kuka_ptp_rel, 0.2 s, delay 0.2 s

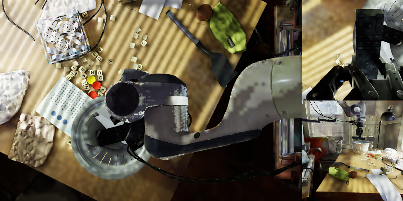R joints 16 13 -10 -116 5 127 59, 579 72 224, -4 4 -100, 83 56 -1, 43. Camera 533 94 1313, 0 -4 -100, -100 -1 0

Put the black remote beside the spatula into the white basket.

PTP_REL {A1 0.24, A2 2.63, A3 0.78, A4 4.13, A5 0.61, A6 -1.68, A7 0.92}
GRIP(3.4)
